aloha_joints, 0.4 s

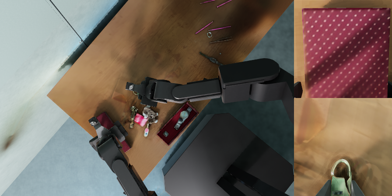R joints -53 12 75 -60 -60 -18 48, 573 -10 19, 41 24 -88, 51 -86 0, 21. L joints 37 -16 -30 63 29 4 -71, 566 195 16, 33 -8 -94, -23 -97 1, 86. Camera 482 59 981, 6 -7 -100, -76 -65 0
[0.644, -0.273, -0.523, 1.099, 0.512, 0.068, -1.244, 0.86, -0.927, 0.202, 1.317, -1.055, -1.039, -0.308, 0.844, 0.21]

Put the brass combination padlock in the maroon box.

[0.644, -0.273, -0.523, 1.099, 0.512, 0.068, -1.244, 0.87, -0.988, 0.266, 1.327, -1.176, -1.058, -0.211, 0.938, 0.14]
